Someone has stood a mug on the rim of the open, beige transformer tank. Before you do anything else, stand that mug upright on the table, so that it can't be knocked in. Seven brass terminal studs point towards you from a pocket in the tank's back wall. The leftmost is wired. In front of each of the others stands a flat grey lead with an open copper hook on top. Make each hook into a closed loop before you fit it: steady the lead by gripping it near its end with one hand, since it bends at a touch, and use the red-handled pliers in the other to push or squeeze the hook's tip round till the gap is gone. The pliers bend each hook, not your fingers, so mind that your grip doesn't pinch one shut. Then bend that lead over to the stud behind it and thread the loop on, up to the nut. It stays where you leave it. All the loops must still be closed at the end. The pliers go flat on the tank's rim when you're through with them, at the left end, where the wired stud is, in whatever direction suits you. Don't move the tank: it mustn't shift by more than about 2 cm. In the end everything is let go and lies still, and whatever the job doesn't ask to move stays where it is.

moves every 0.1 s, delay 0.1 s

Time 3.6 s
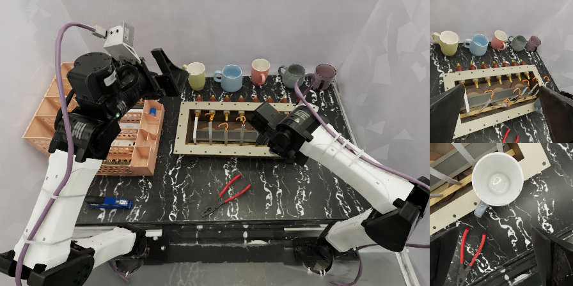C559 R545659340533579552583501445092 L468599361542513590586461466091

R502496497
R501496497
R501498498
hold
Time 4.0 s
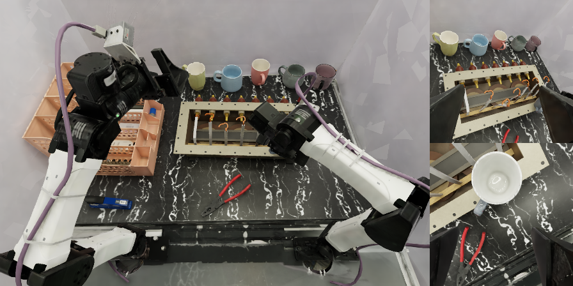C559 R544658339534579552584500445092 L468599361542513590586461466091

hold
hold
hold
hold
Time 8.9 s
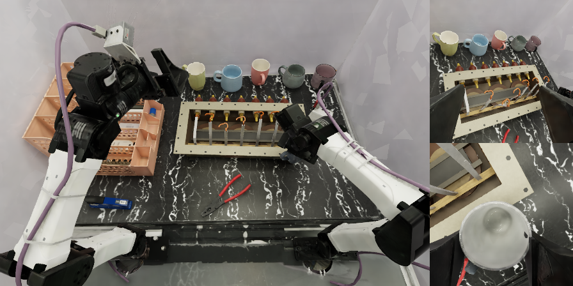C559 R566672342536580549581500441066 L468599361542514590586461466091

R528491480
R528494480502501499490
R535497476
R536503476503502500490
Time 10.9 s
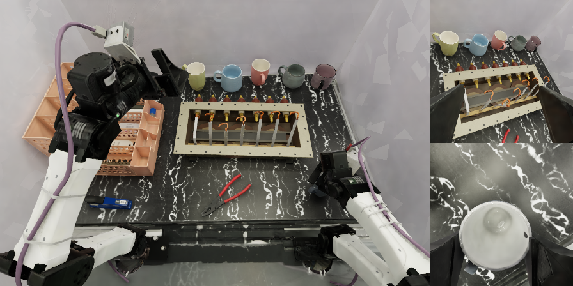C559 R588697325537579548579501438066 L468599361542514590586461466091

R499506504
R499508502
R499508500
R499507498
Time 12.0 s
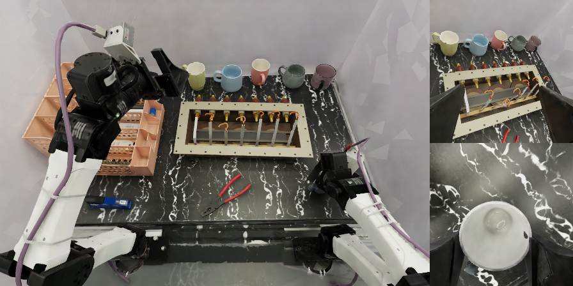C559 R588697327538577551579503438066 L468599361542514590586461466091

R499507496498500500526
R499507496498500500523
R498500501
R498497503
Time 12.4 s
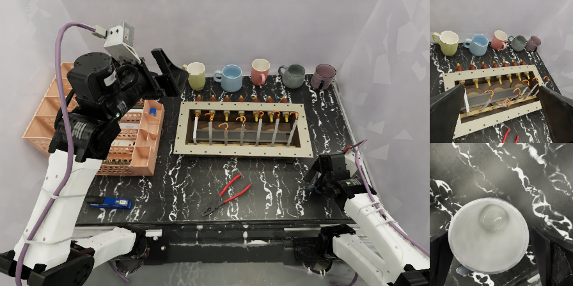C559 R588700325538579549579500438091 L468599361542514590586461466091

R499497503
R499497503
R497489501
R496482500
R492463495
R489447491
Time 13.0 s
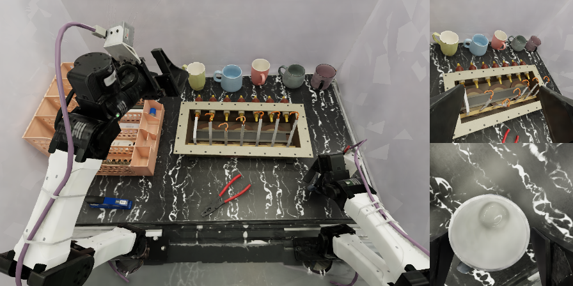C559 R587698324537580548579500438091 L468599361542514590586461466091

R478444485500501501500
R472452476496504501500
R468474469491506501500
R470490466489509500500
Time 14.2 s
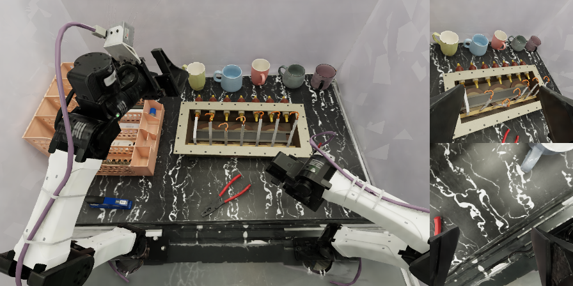C559 R553683314530588537576501435087 L468599361542514590586461466091

R462497492493506506494
R470497493494504505500
R470499493493505505493
R467500493493505505493
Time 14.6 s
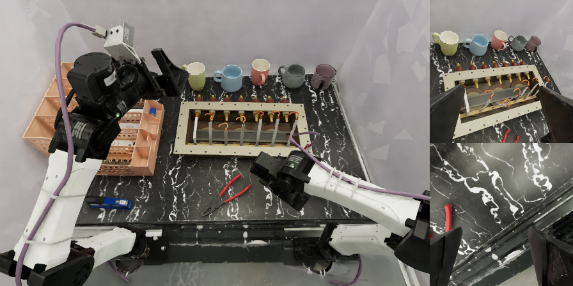C559 R544683313527591532574502432083 L468599361542514590586461466091

R457500494492504506494
R466500494493503505500
R466500494493504506493
R464499494493504507493
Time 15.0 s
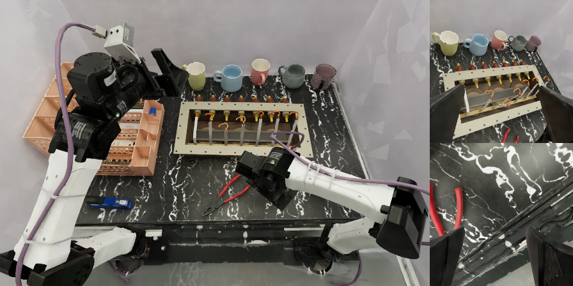C559 R533685313523594525571501430076 L468599361542514590586461466091

R456499494493503507495
R465499494494502505500
R465500494493503506493
R464499494493504506493
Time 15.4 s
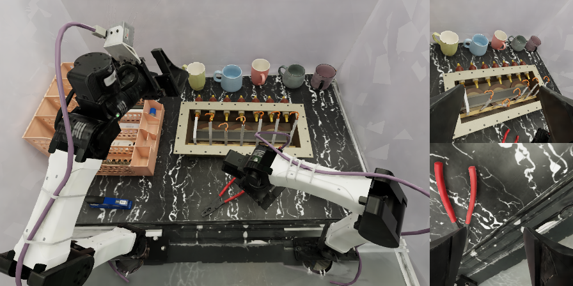C559 R520686313517597518569502428068 L468599361542514590586461466091

R456500495492504507494
R465499494493502505500
R465501493493502506494
R465501493493503506494
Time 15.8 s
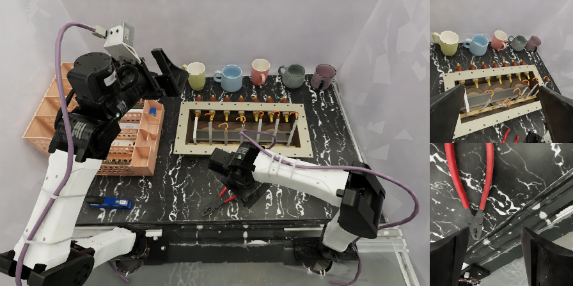C559 R510688313512598513568501426064 L468599361542514590586461466091

R461501493493503506495
R467501494494502505500
R474503494495501503500
R480503495496501502500
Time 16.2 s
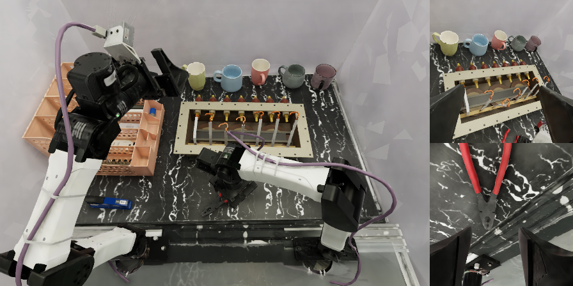C559 R499690312507599508566501425060 L468599361542514590586461466091

R481504496496501502500
R483504496497501501500
R487503495497500501500
R488501496
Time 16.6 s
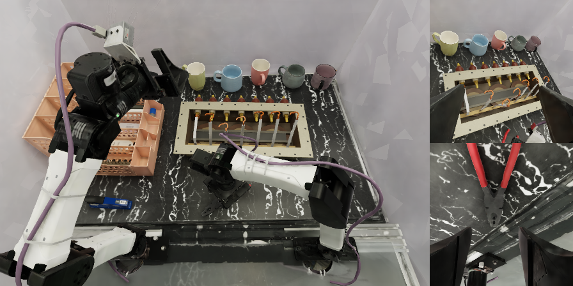C559 R495693312506600506565501424060 L468599361542514590586461466091

R490501496
R491502497
R492503497
R494502496
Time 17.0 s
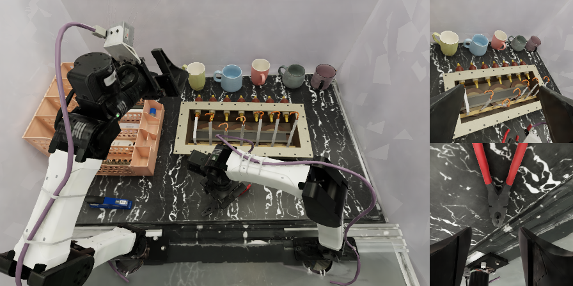C559 R492695312506600505565500424060 L468599361542514590586461466091

R495499496
R496497496
R497496497
R498496497
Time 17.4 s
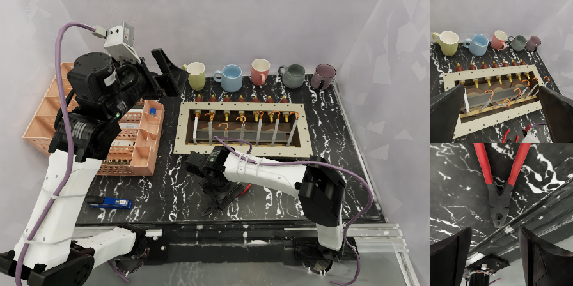C559 R491695312505600505565501424060 L468599361542514590586461466091

R498496497
R500497497
R502498496
R504500497
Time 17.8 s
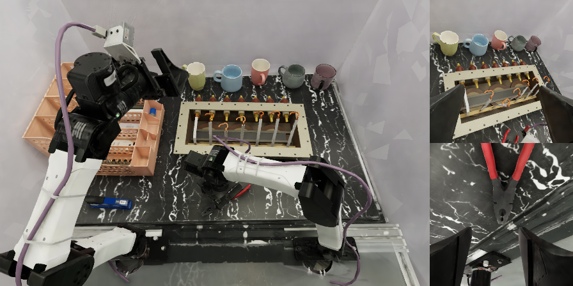C559 R490694312504600505565502424060 L468599361542514590586461466091

R505500497
R503500499
hold
hold
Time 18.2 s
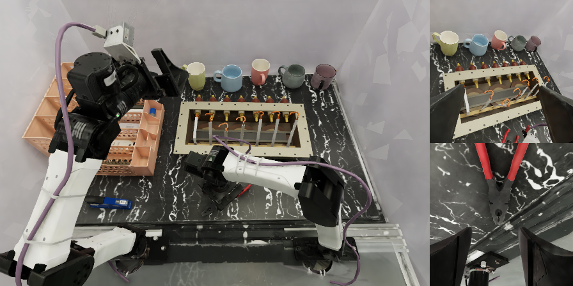C559 R491694311506600504565500424060 L468599361542514590586461466091

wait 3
R500505500499501502500
R500510499498501503500
R500519498497502505494
R502525498496502505494
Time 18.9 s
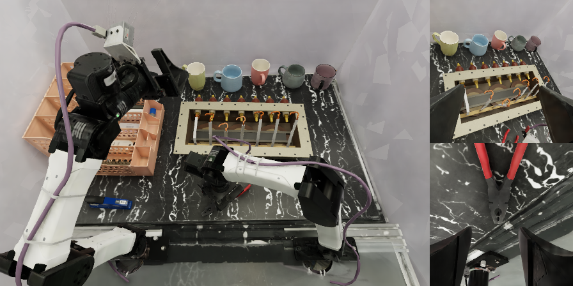C559 R491696311505600503565499424058 L468599361542514590586461466091

R501525499496502506495
R498515502498502507500
R497512505499502506500
R498511506500501505500
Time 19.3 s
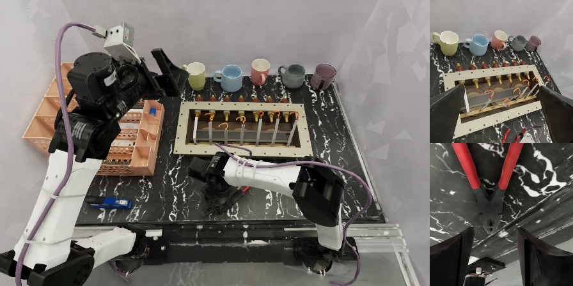C559 R491702309501600499565498424054 L468599361542514590586461466091

R500511505500501504500
R502513504
R503513504
R503513505
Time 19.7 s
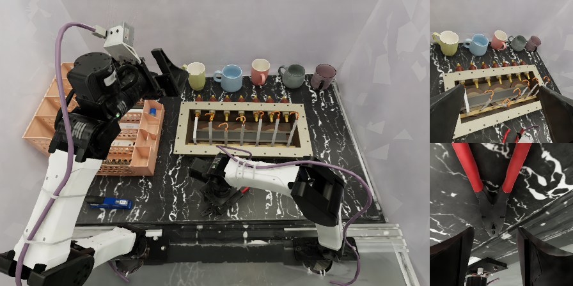C559 R490704309499600499565500424054 L468599361542514590586461466091

R503514505
R505514504
R505512504499501500460
R506510504499501500460
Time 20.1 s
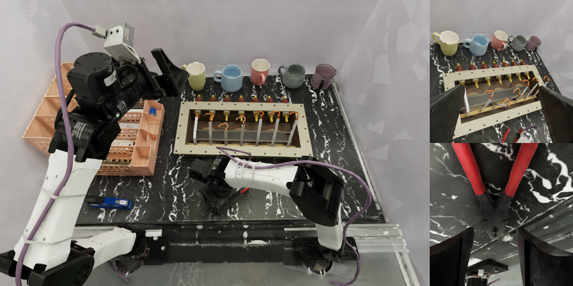C559 R490706309498600499565500424043 L468599361542514590586461466091

R505508504499501500468
R505508504500501500495
R506508504
R506507503
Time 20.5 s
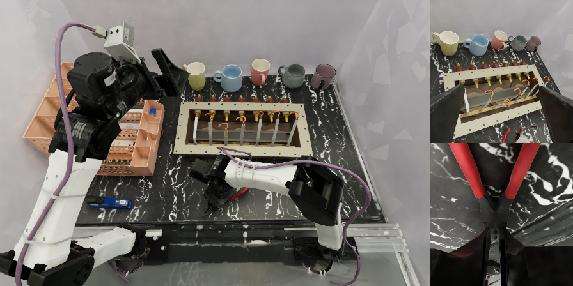C559 R490706309497600498564500423012 L468599361542514590586461466091

R504505502
R505505502
R506505502
R506505502
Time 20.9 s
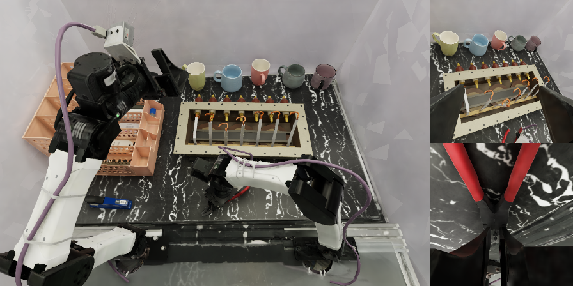C559 R490706310497600497563500423012 L468599361542514590586461466091

R505505502
R506505502
R506505502
R506505502
R506505502502499497500
R506505502502499497500
R506505502502499498540
R505505502502499498540
R506505500501499497531
R510505496500499495500
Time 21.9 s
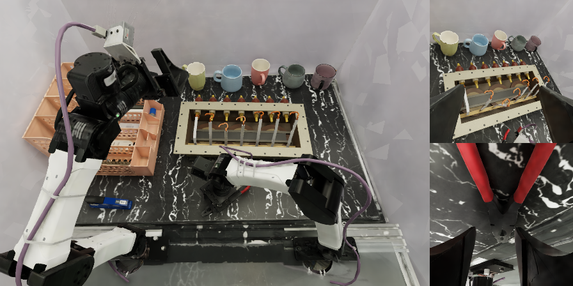C559 R490707311496600498563501422051 L468599361542514590586461466091

R506502498500499497500
R503500499
hold
R500501500
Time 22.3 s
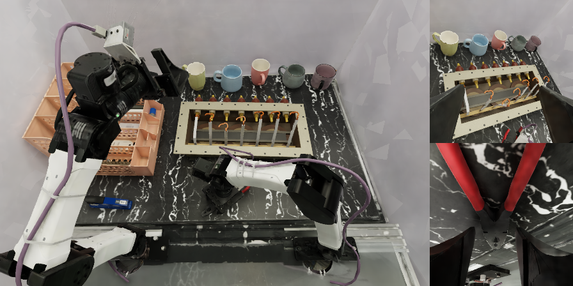C559 R491708311499600498563500422051 L468599361542514590586461466091

R499503500
R499505500
R498506500
R497505501
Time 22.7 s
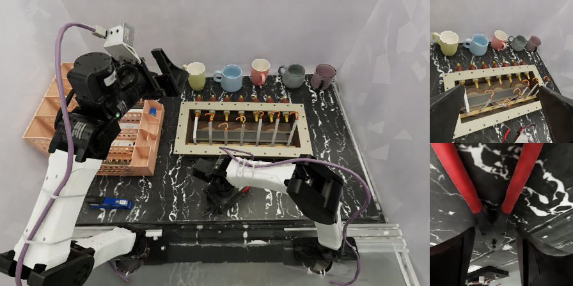C559 R493709310500600498563498423051 L468599361542514590586461466091

R495503501
R494501502501500502460
R494501502501500502460
R495501501501500502469
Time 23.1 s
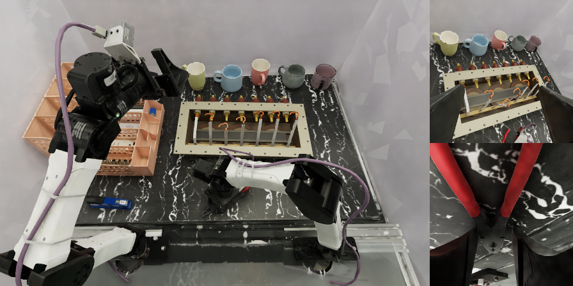C559 R492709311499600499563499423031 L468599361542514590586461466091

R497501500500500501480
R497501500500500501480
R497501500500500501480
R497501500
R497501500
R498501499
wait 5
R499496499
R499491499
R500483499500497500490
R499475500500495501490
R502473501500488501490
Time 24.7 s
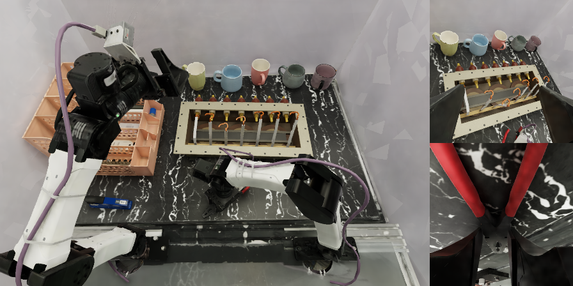C559 R492709310500600498564499423031 L468599361542514590586461466091

R504472502501482502490
R505474505501476503490
R506476506501473504490
R507476507501471504490
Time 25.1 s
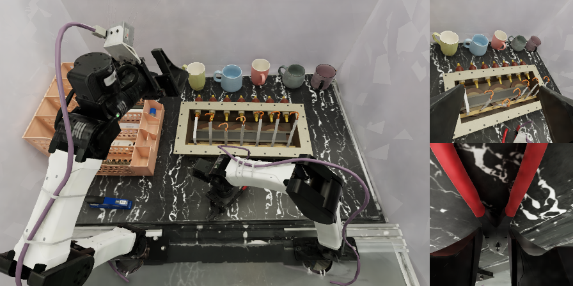C559 R495708308503600497578496437031 L468599361542514590586461466091

R507476509502471505490
R507476510502470505490
R507477509502469505490
R507477510502469505490
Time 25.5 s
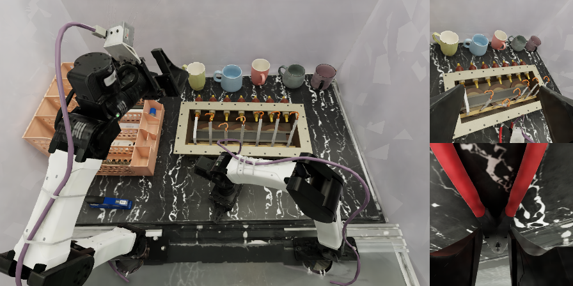C559 R498708308503600496593496465031 L468599361542514590586461466091

R507477510502469505490
R507477510502469505490
R508477510502470505490
R508477510502470505490
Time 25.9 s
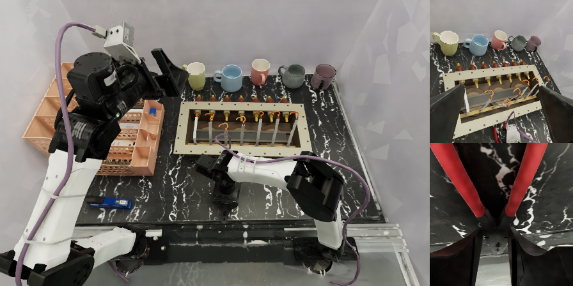C559 R501708308503600496599497489031 L468599361542514590586461466091

R508477511502470505490
R509477510502469505490
R509477510502469505490
R510477510502469505490
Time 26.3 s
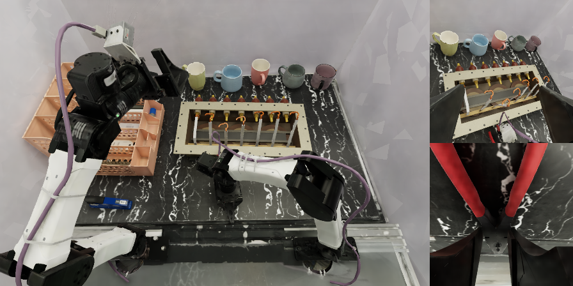C559 R505708308503600496598498522031 L468599361542514590586461466091

R510478510502470505490
R511478509502470505490
R512478509502470505490
R513478508502470505490
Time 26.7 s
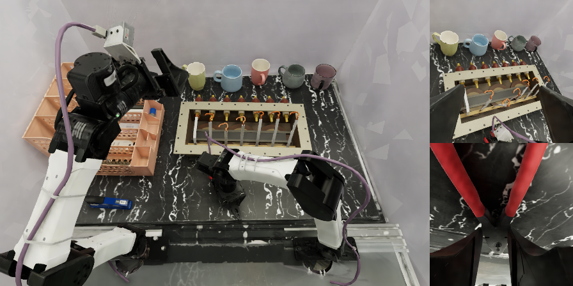C559 R508708309504600495589499545031 L468599361542514590586461466091

R513477508502470505490
R511477509502469506490
R511477509502469506490
R511478509502469506490
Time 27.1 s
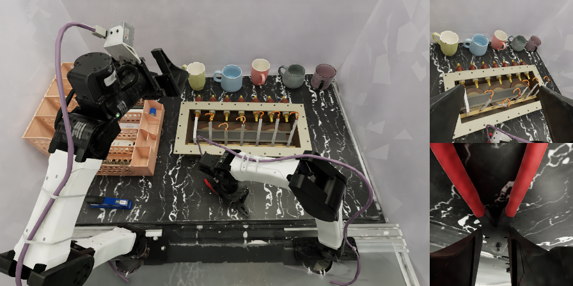C559 R513708309505600495572500569031 L468599361542514590586461466091

R511478509502470506490
R510478509502470506490
R509479509503470507490
R509479510503470507490
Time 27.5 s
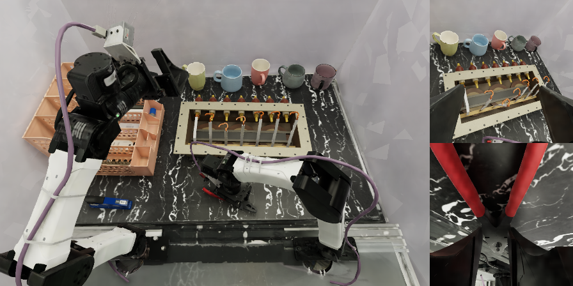C559 R517707309506600495550502587031 L468599361542514590586461466091

R509480509503470507490
R507481510503470507490
R506482510503471507490
R504487509503476507490
